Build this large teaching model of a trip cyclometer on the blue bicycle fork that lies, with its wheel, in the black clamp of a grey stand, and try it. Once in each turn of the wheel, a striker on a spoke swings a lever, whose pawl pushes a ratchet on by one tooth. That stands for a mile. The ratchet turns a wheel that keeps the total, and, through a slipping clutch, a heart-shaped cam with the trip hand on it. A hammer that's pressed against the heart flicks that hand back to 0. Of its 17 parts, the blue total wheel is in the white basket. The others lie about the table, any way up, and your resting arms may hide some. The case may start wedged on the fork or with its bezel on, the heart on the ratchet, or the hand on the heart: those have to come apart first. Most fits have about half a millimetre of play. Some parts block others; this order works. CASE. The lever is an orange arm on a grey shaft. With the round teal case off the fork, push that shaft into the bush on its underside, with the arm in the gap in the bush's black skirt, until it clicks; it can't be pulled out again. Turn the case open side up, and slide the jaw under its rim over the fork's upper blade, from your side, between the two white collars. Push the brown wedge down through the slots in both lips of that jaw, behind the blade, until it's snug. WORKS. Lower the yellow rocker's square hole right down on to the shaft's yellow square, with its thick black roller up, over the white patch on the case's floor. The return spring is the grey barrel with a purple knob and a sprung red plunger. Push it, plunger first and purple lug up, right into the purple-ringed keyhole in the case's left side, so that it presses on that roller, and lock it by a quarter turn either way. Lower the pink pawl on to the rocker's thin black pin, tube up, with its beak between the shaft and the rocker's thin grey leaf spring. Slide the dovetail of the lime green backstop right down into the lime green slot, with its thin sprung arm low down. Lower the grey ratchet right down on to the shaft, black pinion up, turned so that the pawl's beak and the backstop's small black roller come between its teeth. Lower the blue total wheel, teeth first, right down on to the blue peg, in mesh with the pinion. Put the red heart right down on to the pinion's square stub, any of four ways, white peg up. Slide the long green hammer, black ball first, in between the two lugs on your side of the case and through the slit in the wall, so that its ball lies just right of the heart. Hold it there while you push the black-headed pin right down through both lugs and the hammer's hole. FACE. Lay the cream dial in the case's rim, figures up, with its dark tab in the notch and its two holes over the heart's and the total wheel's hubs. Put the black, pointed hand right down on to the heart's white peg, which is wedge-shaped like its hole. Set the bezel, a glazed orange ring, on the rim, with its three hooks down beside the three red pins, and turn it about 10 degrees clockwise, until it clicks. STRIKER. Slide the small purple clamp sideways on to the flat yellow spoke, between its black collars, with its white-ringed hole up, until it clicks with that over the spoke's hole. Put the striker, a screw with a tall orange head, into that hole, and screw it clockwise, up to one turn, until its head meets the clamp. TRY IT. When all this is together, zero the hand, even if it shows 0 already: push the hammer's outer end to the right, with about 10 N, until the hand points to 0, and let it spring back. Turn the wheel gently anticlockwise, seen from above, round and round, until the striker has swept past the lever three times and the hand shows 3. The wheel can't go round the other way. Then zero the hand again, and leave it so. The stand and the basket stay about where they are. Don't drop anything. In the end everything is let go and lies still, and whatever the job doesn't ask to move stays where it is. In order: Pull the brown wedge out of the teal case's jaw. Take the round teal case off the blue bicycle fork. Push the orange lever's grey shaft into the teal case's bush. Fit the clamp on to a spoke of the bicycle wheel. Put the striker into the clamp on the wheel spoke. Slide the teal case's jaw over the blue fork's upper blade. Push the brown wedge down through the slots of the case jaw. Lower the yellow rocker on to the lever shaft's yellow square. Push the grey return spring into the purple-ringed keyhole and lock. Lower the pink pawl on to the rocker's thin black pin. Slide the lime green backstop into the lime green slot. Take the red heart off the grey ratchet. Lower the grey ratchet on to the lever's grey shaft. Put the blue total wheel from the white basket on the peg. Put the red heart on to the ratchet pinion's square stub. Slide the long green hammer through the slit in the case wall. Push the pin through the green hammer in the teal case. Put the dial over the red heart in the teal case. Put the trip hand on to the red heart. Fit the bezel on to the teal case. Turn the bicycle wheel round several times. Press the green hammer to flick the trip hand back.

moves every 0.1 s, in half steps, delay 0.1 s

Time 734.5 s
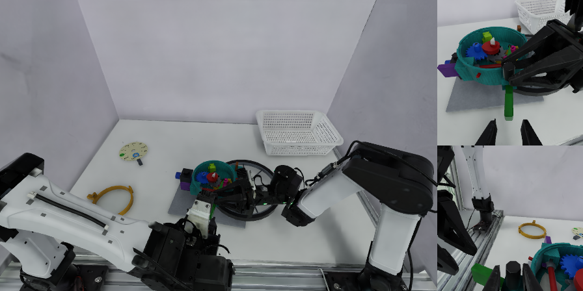C541 R500624336400498491491496600023 L495625324527545585595501469019

R539504504
R536498501
R537496499
R533492497
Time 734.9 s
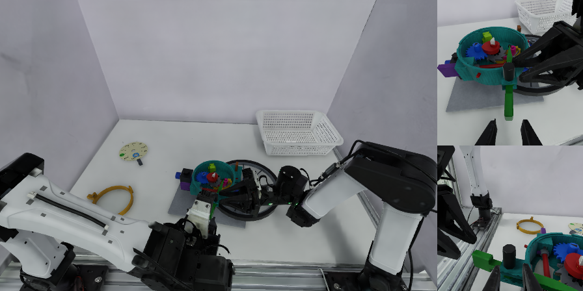C541 R504627337400501493493498600023 L495625324527545585595501469019

R527478495506496507500
R518442496516494519500
R517428494522492526500
R517420494524490526500
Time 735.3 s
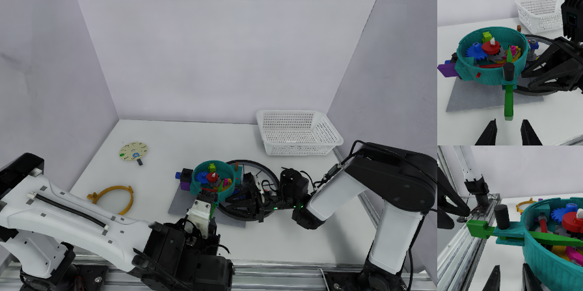C541 R509636338401511495496509600023 L495625324527545585595501469019

R511414493525490529500
R507410492527490530500
R501408492529490530500
R501406492529490530500
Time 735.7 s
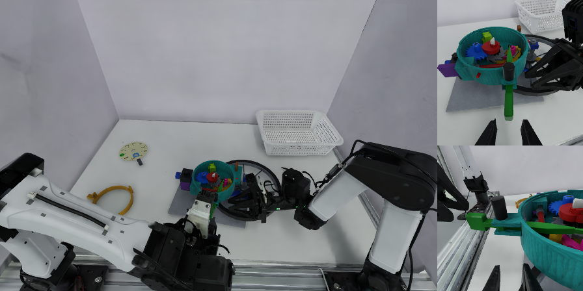C541 R511637338401512495497511599023 L495625324527545585595501469019

R500406494529490530500
R500406494529490530500
R500412496527492530500
R497428497524494526500
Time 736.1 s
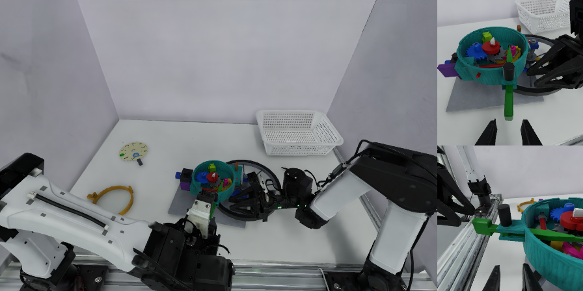C541 R511633338401509493494508599023 L495625324527545585595501469019

R496446499520496520500
R497458503517500517500
R496466505514502514500
R495472507511502511500
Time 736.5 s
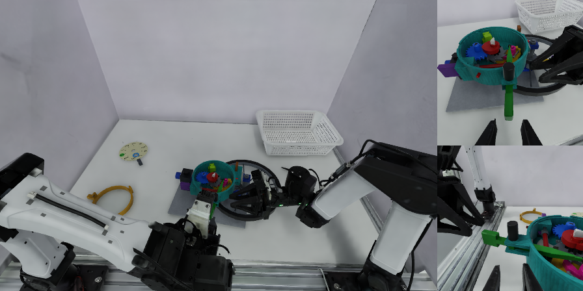C541 R511628337400503491491502600023 L495625324527545585595501469019

R498480506508502507500
R498488506505502504500
R499496504
hold
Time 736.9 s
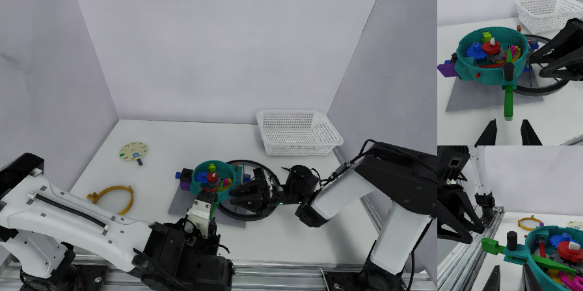C541 R511625337400499491491497600023 L495625324527545585595501469019

hold
hold
hold
L502456501499502502511
L504410501499500502511
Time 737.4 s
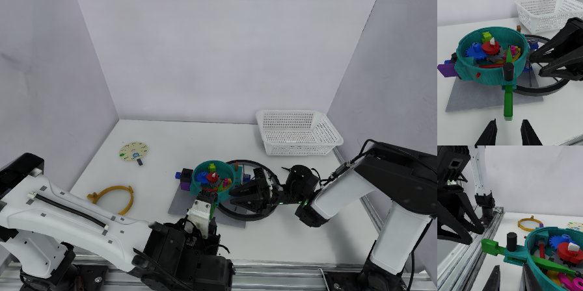C541 R511625337400499491491497600023 L496625324527545585595501469021

L492392531494494504508
L472398562490486509500
L450448588484480520500
L444492603479476526500
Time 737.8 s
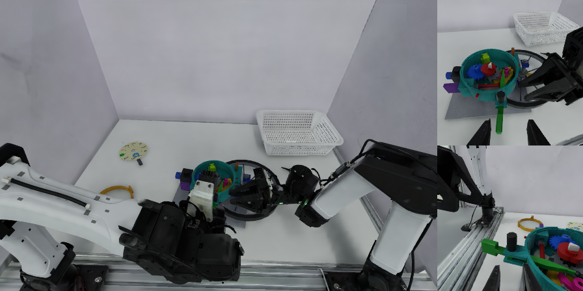C541 R511625337400499491491497600023 L498609328528545585596495472030

L452520587477480528500
L460532579476484525500
L467538577473484522500
L472542573473484520500
